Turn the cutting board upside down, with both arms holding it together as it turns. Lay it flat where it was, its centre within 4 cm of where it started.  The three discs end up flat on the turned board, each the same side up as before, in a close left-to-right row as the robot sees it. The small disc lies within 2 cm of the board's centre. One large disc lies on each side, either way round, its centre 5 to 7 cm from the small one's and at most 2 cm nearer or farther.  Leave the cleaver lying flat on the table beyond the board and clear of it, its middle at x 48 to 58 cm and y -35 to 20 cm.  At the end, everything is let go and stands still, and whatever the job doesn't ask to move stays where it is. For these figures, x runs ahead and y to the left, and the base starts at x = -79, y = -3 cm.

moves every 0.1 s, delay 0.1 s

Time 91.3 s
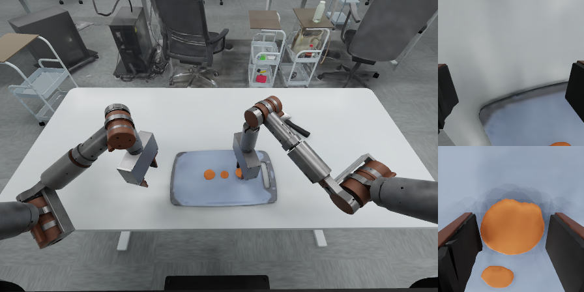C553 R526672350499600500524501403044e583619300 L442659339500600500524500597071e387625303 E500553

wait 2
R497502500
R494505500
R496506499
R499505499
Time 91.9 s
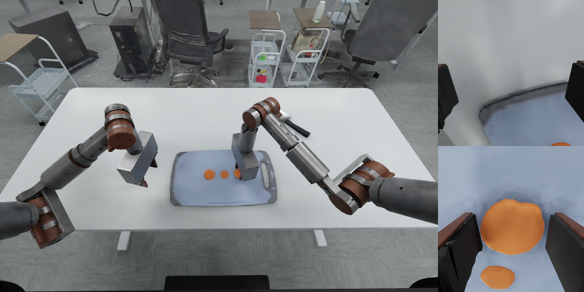C553 R524673350499600501524501403044e582619300 L442659339500600500524500597071e387625303 E500553

R500504500
R500504500
R500503499
hold
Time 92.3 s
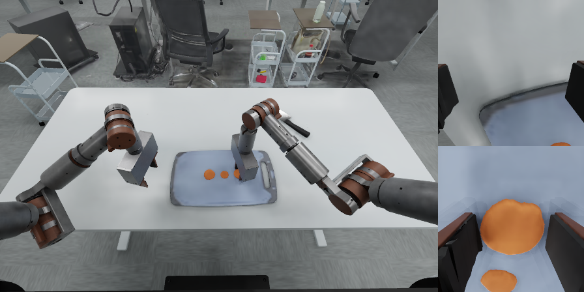C553 R524675350499600501524501403044e582619300 L442659339500600500524500597071e387625303 E500553

hold
hold
R500500500500501500515
R500500500500501500515
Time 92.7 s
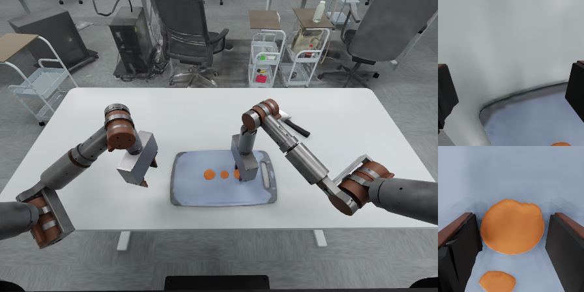C553 R524675350499600501524501403055e582619300 L442659339500600500524500597071e387625303 E500553

hold
hold
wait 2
R500495500
R500489500
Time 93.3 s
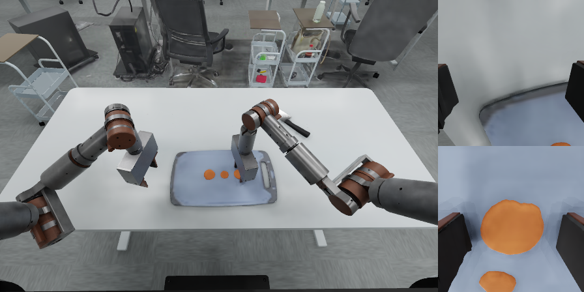C553 R524674349500600500523500403059e582619300 L442659339500600500524500597071e387625303 E500553

R506479498500500500514
R512471496500500500513
R529479490
R545489483
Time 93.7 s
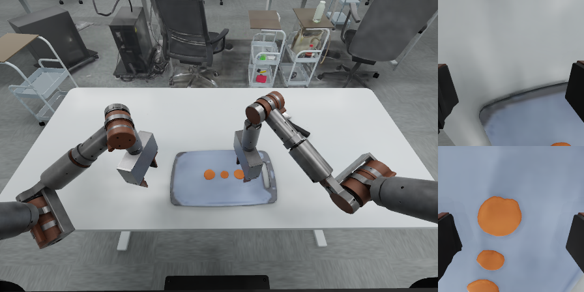C553 R530663346499600501524501403073e587620300 L442659339500600500524500597071e386625303 E500553

R552495480
R552496480
R552496481
R551496481
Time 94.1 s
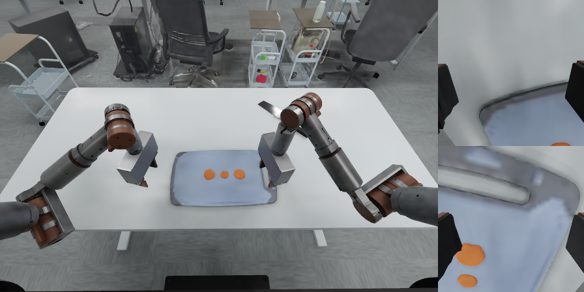C553 R552661337499600501524501403073e604626296 L442659339500600500524500597071e387625303 E500553

R542497485
R533498488
R523498491
R516499494
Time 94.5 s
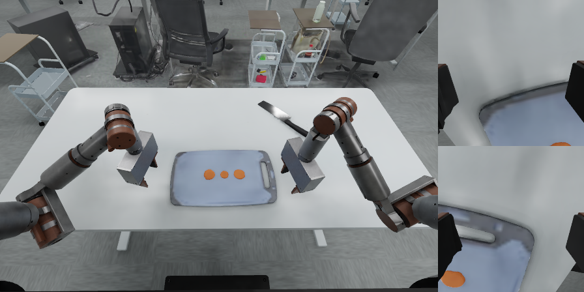C553 R567659331499600501524501403073e617629292 L442659339500600500524500597071e387625303 E500553

R508500497
R503501499e508497503
Re506497504
hold
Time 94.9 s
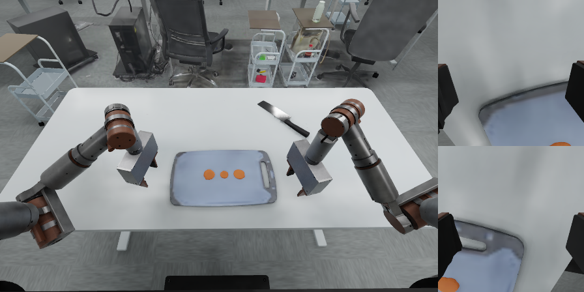C553 R569659330499600500524500403073e620629291 L442659339500600500524500597071e386625303 E500553

hold
hold
hold
hold
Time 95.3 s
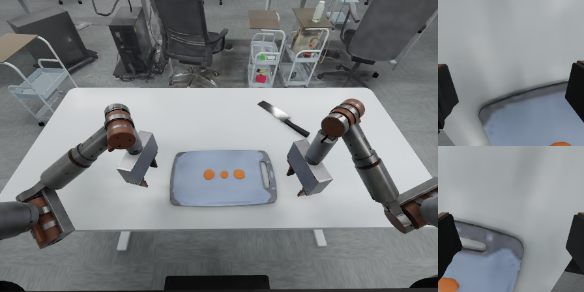C553 R569659330499600500524500403073e621629291 L442659339500600500524500597071e386625303 E500553

hold
hold
hold
hold
